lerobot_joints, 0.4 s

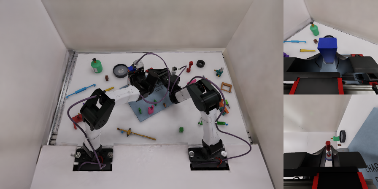R joints 26 125 57 68 -6 90, 479 -10 125, 85 53 -1, -1 0 -100, 16. L joints -45 110 74 2 -72 -34, 426 98 161, 85 50 -17, 51 -86 1, 40. Camera -169 41 950, 50 1 -87, -1 -100 -1
{"right_j1.pos": 26.1, "right_j2.pos": 125.4, "right_j3.pos": 57.2, "right_j4.pos": 68.0, "right_j5.pos": -5.6, "right_j6.pos": 89.6, "right_grip.pos": 17, "left_j1.pos": -45.2, "left_j2.pos": 110.4, "left_j3.pos": 73.9, "left_j4.pos": 1.9, "left_j5.pos": -72.4, "left_j6.pos": -34.2, "left_grip.pos": 43}

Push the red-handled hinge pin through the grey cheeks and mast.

{"right_j1.pos": 26.2, "right_j2.pos": 125.3, "right_j3.pos": 57.2, "right_j4.pos": 68.3, "right_j5.pos": -5.5, "right_j6.pos": 89.6, "right_grip.pos": 0, "left_j1.pos": -45.2, "left_j2.pos": 109.7, "left_j3.pos": 73.7, "left_j4.pos": 2.1, "left_j5.pos": -71.5, "left_j6.pos": -32.5, "left_grip.pos": 39}
